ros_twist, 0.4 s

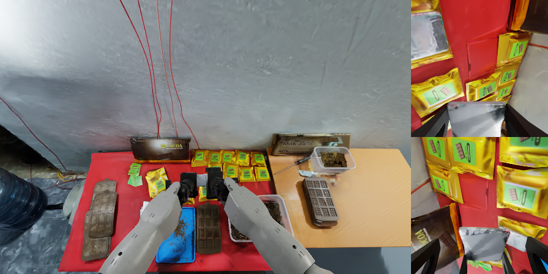R 513 14 141, 49 23 -84, -86 -1 -51, 86. L 521 89 116, 55 -22 -80, 83 3 56, 55. Base. Camera 160 58 1018, 56 -3 -83, -1 -100 2

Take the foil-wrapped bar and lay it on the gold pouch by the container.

right_twist: {linear: {x: -0.004, y: -0.002, z: -0.008}, angular: {x: 0.00, y: 0.01, z: 0.00}}
right_gripper: {position: 0.086}
left_twist: {linear: {x: 0.000, y: 0.000, z: 0.000}, angular: {x: 0.00, y: 0.00, z: 0.00}}
left_gripper: {position: 0.044}
cmd_vel: {linear: {x: 0.000, y: 0.000}, angular: {z: 0.000}}
